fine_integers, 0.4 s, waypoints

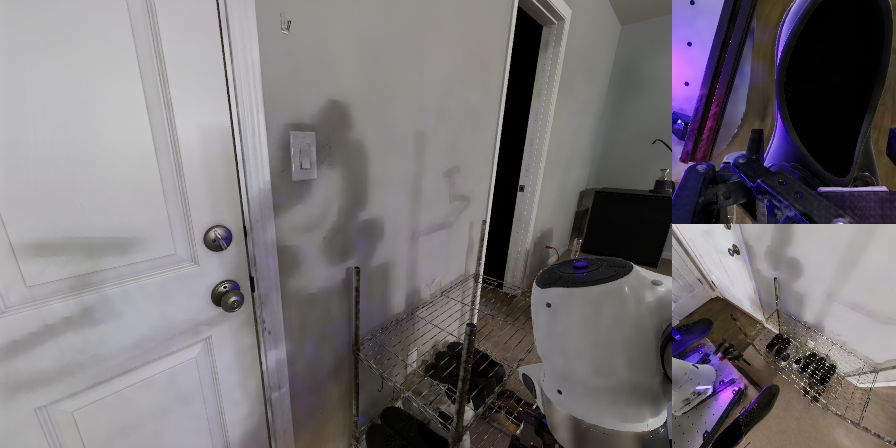R 45 291 86, -24 -5 -97, -12 99 -2, 87. Camera 70 629 533, 79 -55 -27, -58 -82 -3
4518,29112,8596,1707,-28916,570,8738

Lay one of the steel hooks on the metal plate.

6069,29622,15884,2079,-29231,254,8800
